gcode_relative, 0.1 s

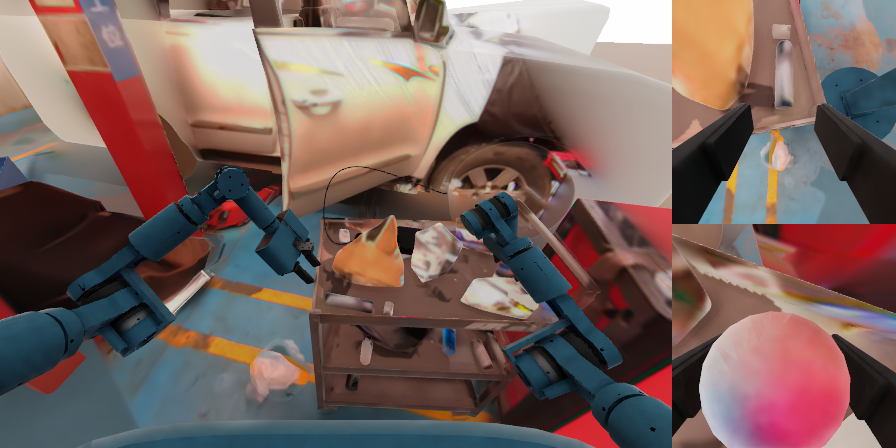R 597 -509 790, 16 -46 -88, -95 -31 -1, 69. L 530 60 853, -12 -55 -83, -98 22 0, 50. Base. Camera 58 1 1398, 77 -1 -63, 0 -100 1

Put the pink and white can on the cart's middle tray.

T1 G91 G1 X0.3 Y-0.8 Z0.5 A0.0 B0.0 C-0.2 S28.6
T2 G91 G1 X0.0 Y0.0 Z0.0 A0.0 B0.0 C0.0 S49.2
